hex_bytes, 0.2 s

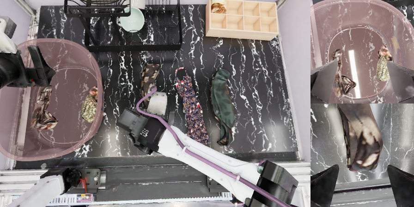R 3 650 28, 5 95 30, 99 -2 -12, 87. L -334 468 190, 6 73 68, 100 -1 -7, 87. Camera 718, 2 98 19, 100 -2 0

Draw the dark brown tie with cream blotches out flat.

8088067F77FA8088000008057F87F880180580800A
